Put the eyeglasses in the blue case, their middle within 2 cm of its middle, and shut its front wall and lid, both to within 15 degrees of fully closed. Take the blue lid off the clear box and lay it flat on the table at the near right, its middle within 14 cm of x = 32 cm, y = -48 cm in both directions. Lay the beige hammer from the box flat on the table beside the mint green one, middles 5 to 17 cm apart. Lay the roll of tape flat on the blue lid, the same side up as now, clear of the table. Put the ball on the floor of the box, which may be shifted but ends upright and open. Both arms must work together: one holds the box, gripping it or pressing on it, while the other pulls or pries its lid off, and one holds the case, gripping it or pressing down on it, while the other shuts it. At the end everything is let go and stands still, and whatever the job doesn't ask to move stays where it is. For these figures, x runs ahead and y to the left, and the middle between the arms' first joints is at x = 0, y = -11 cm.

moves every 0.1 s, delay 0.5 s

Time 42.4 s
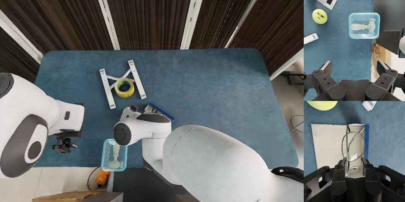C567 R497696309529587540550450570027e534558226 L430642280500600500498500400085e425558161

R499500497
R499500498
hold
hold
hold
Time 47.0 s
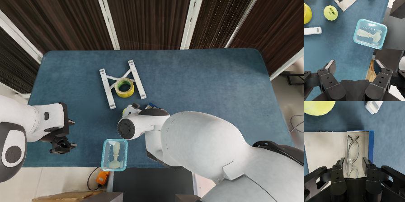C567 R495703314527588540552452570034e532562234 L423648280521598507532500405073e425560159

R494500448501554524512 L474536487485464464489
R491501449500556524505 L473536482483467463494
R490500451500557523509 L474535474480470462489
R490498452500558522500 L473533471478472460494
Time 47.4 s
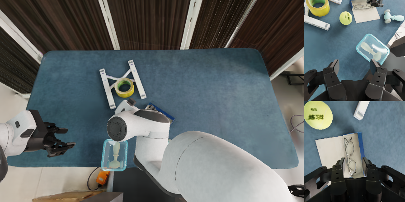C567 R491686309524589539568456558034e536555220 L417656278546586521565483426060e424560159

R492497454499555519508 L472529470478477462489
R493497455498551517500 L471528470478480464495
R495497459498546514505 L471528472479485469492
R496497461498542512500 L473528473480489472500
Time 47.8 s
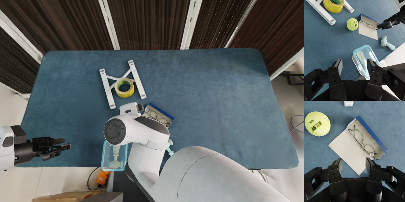C567 R486686298519594529597477510046e537553214 L410665274566568532574449456048e419556168

R497498463497539510505 L475528474482491474493
R497498465497537509500 L476528475482493475500
R495498461495544510507 L481524482487495483500
R493498456494551511500 L487519490493497490500e477526560
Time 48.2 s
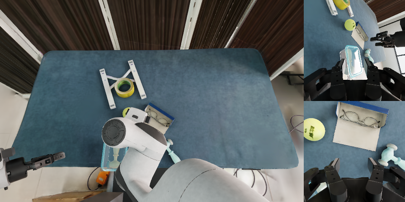C567 R481685288513597519590497456054e538552210 L404672264580545539553417486037e412552187

R492498453492556510508 L492511499497499495500
R492498451491559509500 L496502505
R498498461493542505500 L496497506502498498500
R504498472495524502500 L496497506502497499500
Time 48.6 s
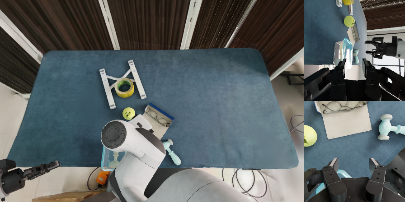C567 R478685281508599512564505423059e538551207 L399677255586529541529405506031e404555216

R508498480497510500500 L497498504
R510498484498505500500 L499500502
R510498485498503499500
R509498485498502499500
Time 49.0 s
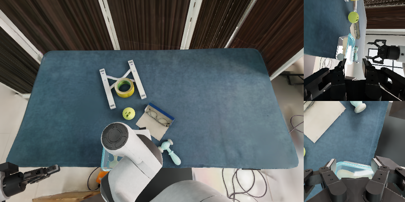C567 R473685272500600503513503401068e539551205 L397681253588527539524404512031e399560229

R508498487
R505498490
R503498494
R501499498
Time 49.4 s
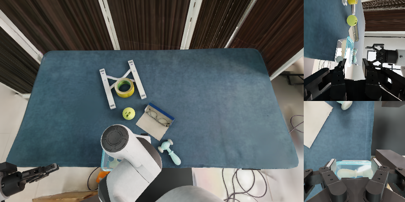C567 R472685270499600502500502400068e539551203 L396681254587526542523403511031e399560229

hold
R498501501
R498502501
R498502501
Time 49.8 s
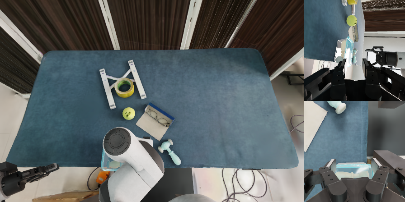C567 R474685266500600500498500400068e540550200 L396681254587526542523403511031e399561229

R498502501
R498502501
R498502501
R498502501
R498502501
R496521502
R495539502
R492555503
R493566503
R490559503
R487547504
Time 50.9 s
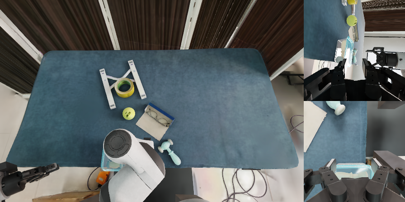C567 R475685265500600501498501400068e540551200 L396681254587526542523403511031e399561229

R481527507500504500500
R475511509501506501500
R470502507502509501500
R468498504503511500500
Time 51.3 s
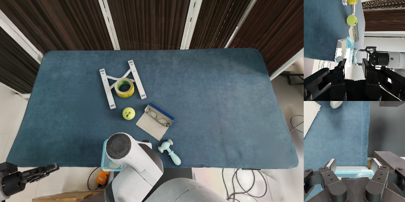C567 R473698265500600500499500400068e535553210 L396681254587526541523403511031e399561229

R469498502503513499500
R470500502502514499500
R470501504502514499500
R470502507501514499500
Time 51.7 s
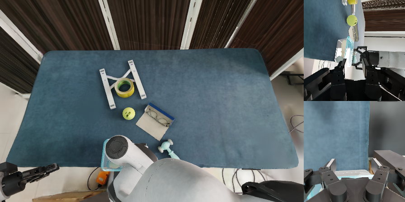C567 R468708264500600497495497400068e528557221 L396681254587526541523403511031e399561229

R472503508501513499500
R473503510501512499500
R475503510502512498500
R476502510502511498500
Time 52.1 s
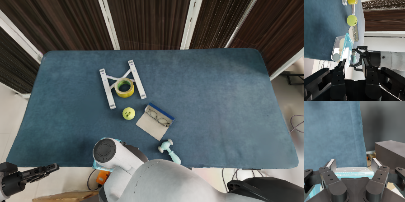C567 R459707262499600499482499402068e525558222 L396681254587526541523403511031e399561229

R483502509502508498500
R489501509502504499500
R500495508502502499500
R507488506
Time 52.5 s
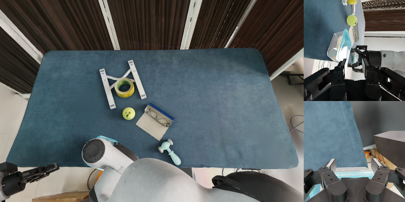C567 R451707262499600498469498405068e522560223 L396681254587526541523403511031e399561229

R505469506 L503510501
R502451507502500499500 L505519502
R487444509502491500480 L508529503
R472444509502483501480 L511536502
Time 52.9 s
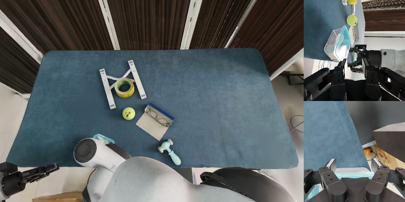C567 R446707262499600498462498408068e519562224 L396681254587526541523403511031e399561229

R458455509502474501460 L511539502
R448466510501470501472 L510539501
R443475511500467500460 L507537501
R440481514500465499467 L505536502
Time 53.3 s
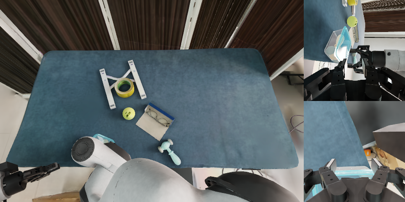C567 R446702262500600498462498408067e520561222 L397682255587526543524403510031e398562231

R455491514501475499478 L500525502
R472498514501485499492 L496515502
R488503512501493499500 L493507502
R497502510502496498500 L492501504
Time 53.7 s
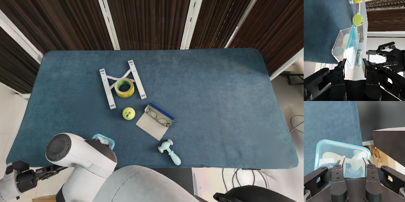C567 R435687263499600500486500401027e522559219 L401693256587526542524404511031e396568241

R500499510503497499500 L493499504
R500497510503498499499 L496498502
R500496508
R500498506 L502498499
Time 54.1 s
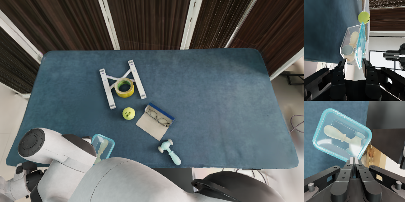C567 R422684264498600498509498400001e517562223 L404700255587527541524404512031e394574247

R501499504 L503498499
L503498499
L502498499
R500501498 L502498499
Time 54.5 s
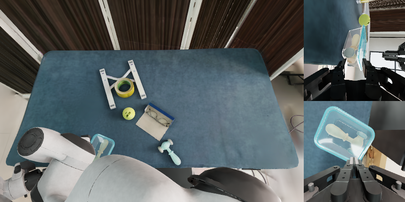C567 R421684266499600499512499401001e516563224 L401701257587527542524404511031e392575247

R499501498 L502498498
R499501498 L501499498
L501499498
L501499498
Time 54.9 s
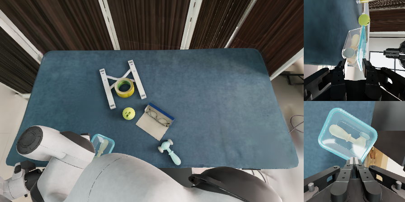C567 R421684267500600500512500401001e517563224 L401701257587526542524404511031e392575247

L501499498
L501499498
hold
hold
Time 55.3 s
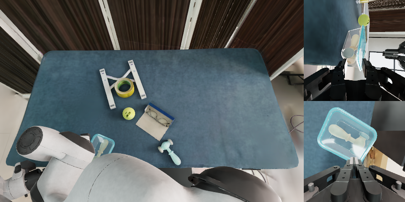C567 R421684266500600500513500401001e517563224 L401700257587526542523403511031e392575247

hold
hold
R502510499 L507503501
R505520498500499500499 L514507501
R504534498 L523507505
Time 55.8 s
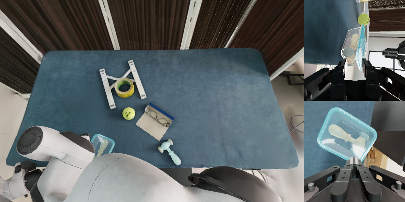C567 R421684267500600500512500401001e516563224 L402700256587526542523403511031e392575247

R504545499 L530507510
R503542499 L529507513
R503535501 L525507514501497502500
R503525502 L516507512501497503500
R502518502 L508506509501496504500
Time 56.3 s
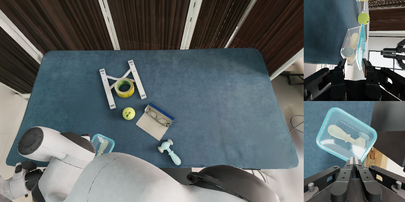C567 R422686266500600500512500401001e516564225 L403700256588525541523403511031e393575247

R502510502 L502505508501496504469
R502507502 L501504508502495504469
R502507502 L501504508502495504472
R502507502 L501504508502495504487
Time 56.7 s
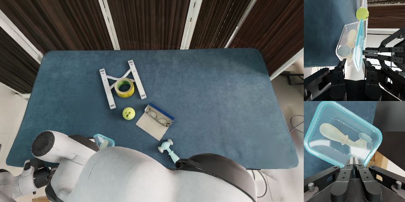C567 R422698265501600498513498401001e512568229 L411701258589523538520403512031e395575249

R503508501 L502501507502496503500
R502507500 L502500506502498502500
R502507499 L501500505
R502507498 L501500504
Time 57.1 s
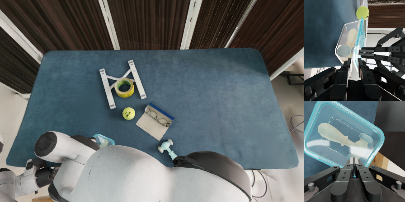C567 R422700266500600498513498401001e511569230 L412701258589524538521403512008e396575250

R502507497 L501500503
R502507496
R502507495
R501507495 L500496500
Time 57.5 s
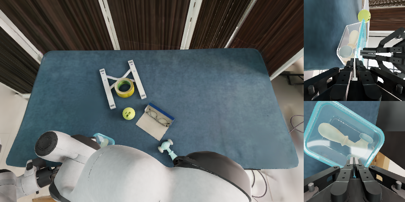C567 R422700267500600499513499401001e511569230 L412702259587526541523403512003e396574249

R501507495 L500493500
R501507495 L500489500
R501507495 L500485500
R501507495 L500486500
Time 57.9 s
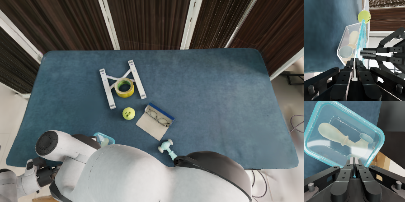C567 R422700267500600500513500401001e511569230 L412702260587526542523403511003e397574248

R501507494 L501486500
R501507494 L501486500
R501508494 L501487499
R501508494 L501487499
R501508494 L501487499
R501508494 L501487499
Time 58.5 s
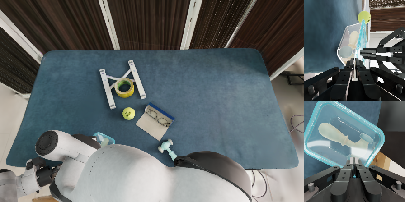C567 R422700268500600500512500401001e511569230 L412702260587527542525404511004e397572247

R502508494 L501488499
R502508493 L501489499
R502508493 L501492498
R502509492 L501497497
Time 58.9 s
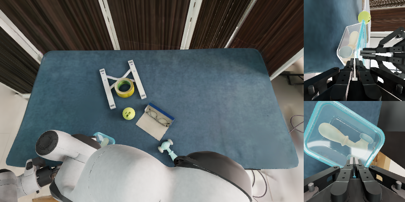C567 R422700268500600500512500401001e511569230 L412701260586527542525404511004e397572246

R503510492 L502499497
R503510492 L502499497
R503510492 L502499497
R503510492 L502499497
